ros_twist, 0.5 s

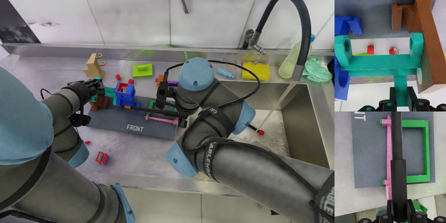R 427 14 346, 18 11 -98, 98 -11 17, 21. L 513 333 400, 80 -8 -59, 10 99 1, 18. Camera 73 10 1020, 47 8 -88, 9 -100 -4

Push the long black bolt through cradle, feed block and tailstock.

right_twist: {linear: {x: 0.019, y: 0.019, z: 0.001}, angular: {x: 0.01, y: 0.00, z: 0.00}}
right_gripper: {position: 0.000}
left_twist: {linear: {x: 0.000, y: 0.000, z: 0.000}, angular: {x: 0.00, y: 0.00, z: 0.00}}
left_gripper: {position: 0.000}
